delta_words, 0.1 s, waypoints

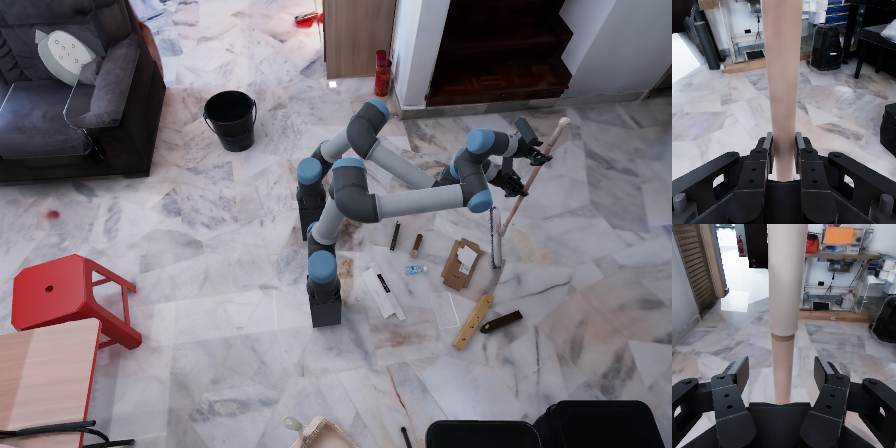R 696 1018 943, 91 36 19, 20 0 -98, 58. L 721 1249 951, 88 43 -21, -25 4 -97, 18. Camera 1971, 0 84 54, 100 0 0

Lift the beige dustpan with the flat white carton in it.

R left 27 up 10 near 6 tipaway 0 open 27 L tipaway 0 close 18
